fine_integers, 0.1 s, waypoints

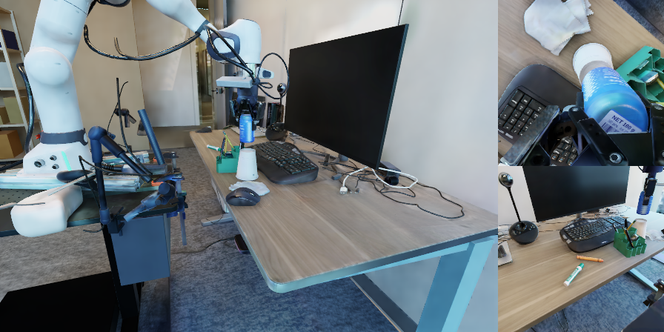R 613 -85 197, 0 1 -100, -65 76 1, 56. Camera 364 -967 372, 27 90 -34, 96 -28 1
61349,-8520,19685,-10780,29474,132,5630

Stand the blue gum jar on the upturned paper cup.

61545,-8643,19373,-10749,29592,77,1683
